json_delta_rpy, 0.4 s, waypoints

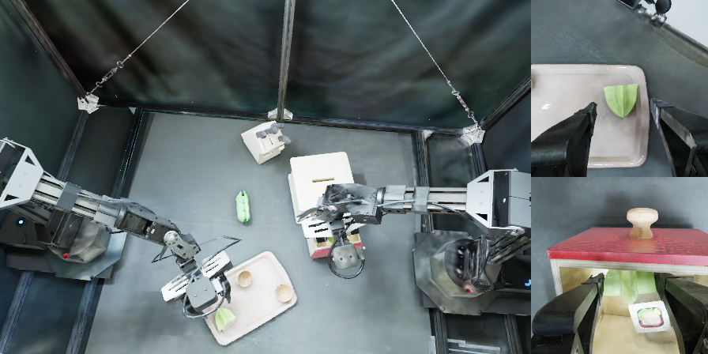R 58 -166 58, -9 -22 -97, -27 95 -19, 44. L -139 107 98, -54 -41 -73, -61 79 0, 51. Camera -199 5 940, 42 2 -91, 9 -100 2

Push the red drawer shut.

{"right": {"position": {"x": 0.0, "y": -1.4, "z": -1.5}, "rotation": {"roll": -0.3, "pitch": 0.1, "yaw": 0.1}, "grip": 0.82}, "left": {"position": {"x": -0.5, "y": 0.2, "z": -0.1}, "rotation": {"roll": 0.1, "pitch": 0.4, "yaw": -0.3}, "grip": 0.75}}
